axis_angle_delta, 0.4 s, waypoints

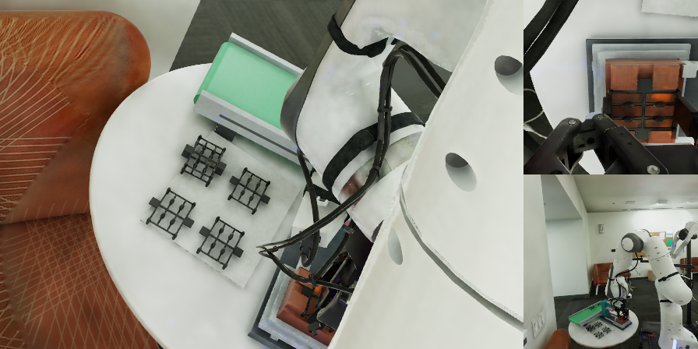R 293 -286 64, 0 0 -100, 78 -63 0, 62. Camera 0 197 702, 52 -50 -69, -30 -86 40

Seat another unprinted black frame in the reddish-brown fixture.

position: 0.0 0.0 0.0; gripper: 8.4
